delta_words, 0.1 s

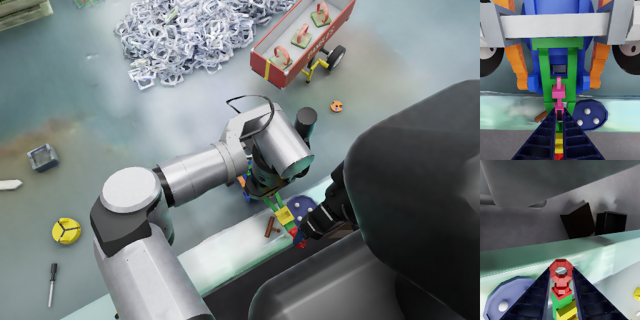R 141 863 126, -37 84 -40, -73 -52 -43, 31. L 72 850 237, 0 100 -2, 87 1 50, 11. Camera 918, 0 94 35, 100 0 0

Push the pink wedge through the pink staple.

R right 4 down 1 near 6 tipnear 1 tipright 1 close 31 L left 1 up 1 away 3 tipaway 1 close 11
